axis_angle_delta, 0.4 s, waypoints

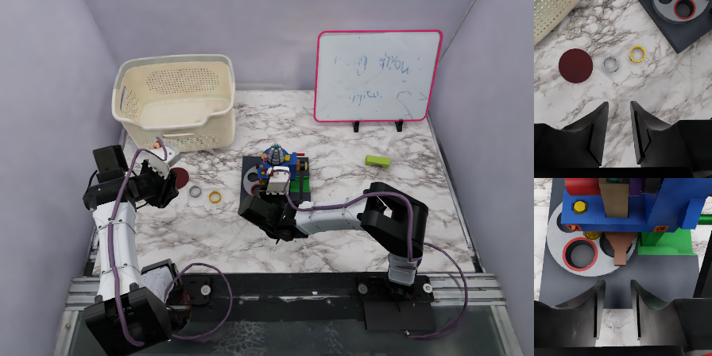R 256 20 56, 85 -1 -52, -1 -100 1, 32. L 235 298 175, 59 -45 -67, -61 -80 0, 29. Camera -168 55 940, 49 -1 -87, -1 -100 1

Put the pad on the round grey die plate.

right position: 0.1 -0.2 1.2; rotation: 0.18 -0.79 -0.58 1.9; gripper: 3.3
left position: 0.0 0.0 0.0; rotation: 0.68 -0.59 -0.44 0.1
